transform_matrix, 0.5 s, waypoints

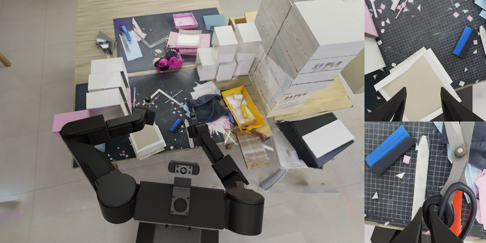R 466 -32 67, 29 19 -94, 39 -92 -6, 9. L 453 223 196, 30 -2 -95, -8 -100 0, 46. Camera -84 -2 1266, 45 3 -89, 10 -99 2
right matrix: 0.873 0.390 0.293 0.466 0.346 -0.919 0.190 -0.032 0.343 -0.064 -0.937 0.067; gripper: 0.009
left matrix: 0.950 -0.076 0.303 0.453 -0.073 -0.997 -0.022 0.223 0.304 -0.002 -0.953 0.196; gripper: 0.046

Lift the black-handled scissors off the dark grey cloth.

right matrix: 0.912 0.349 0.218 0.466 0.215 -0.856 0.471 -0.040 0.351 -0.383 -0.855 0.122; gripper: 0.002
left matrix: 0.950 -0.075 0.303 0.453 -0.072 -0.997 -0.021 0.223 0.304 -0.002 -0.953 0.196
